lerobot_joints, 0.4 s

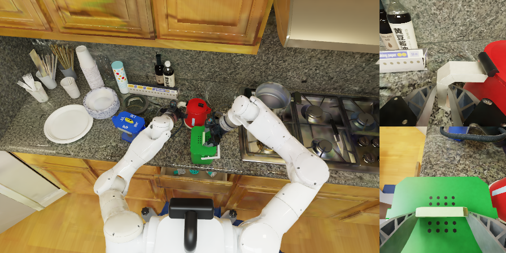R joints 15 -44 -8 -84 47 35 69, 469 -60 146, 2 52 -85, 100 -3 1, 64. L joints 39 -61 -43 -89 -73 43 37, 691 77 104, 84 -21 -50, -25 -97 -1, 13. Camera -104 6 1113, 55 1 -83, 3 -100 1
{"right_j1.pos": 14.9, "right_j2.pos": -44.3, "right_j3.pos": -8.3, "right_j4.pos": -84.5, "right_j5.pos": 47.0, "right_j6.pos": 34.7, "right_j7.pos": 69.0, "right_grip.pos": 82, "left_j1.pos": 38.7, "left_j2.pos": -60.6, "left_j3.pos": -43.3, "left_j4.pos": -88.6, "left_j5.pos": -73.0, "left_j6.pos": 43.1, "left_j7.pos": 37.4, "left_grip.pos": 17}

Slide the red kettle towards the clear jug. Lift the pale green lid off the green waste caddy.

{"right_j1.pos": 15.4, "right_j2.pos": -44.5, "right_j3.pos": -9.0, "right_j4.pos": -84.5, "right_j5.pos": 47.3, "right_j6.pos": 34.5, "right_j7.pos": 68.9, "right_grip.pos": 29, "left_j1.pos": 40.4, "left_j2.pos": -57.1, "left_j3.pos": -42.4, "left_j4.pos": -93.6, "left_j5.pos": -76.2, "left_j6.pos": 40.4, "left_j7.pos": 41.1, "left_grip.pos": 0}
